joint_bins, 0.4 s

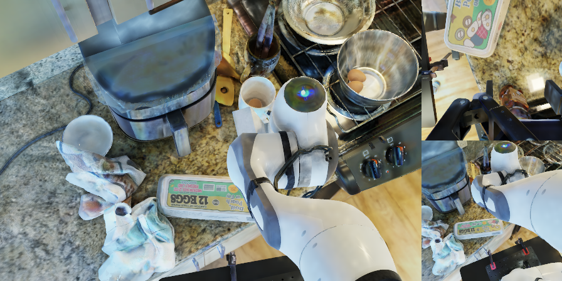R joints -11 -20 4 -154 1 135 83, 397 -42 165, 2 -1 -100, 100 0 2, 62. Camera 78 173 1284, 32 -6 -95, -18 -98 0

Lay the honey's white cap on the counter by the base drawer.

121 137 114 139 123 126 94 181
